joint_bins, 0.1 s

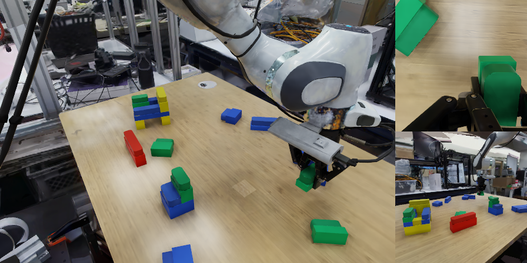R joints -8 40 -5 -94 6 136 -18, 675 -150 65, 1 0 -100, -3 100 0, 32. Camera 222 -383 512, 44 71 -56, 83 -55 -5

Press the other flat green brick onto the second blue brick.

131 122 128 122 128 128 133 1
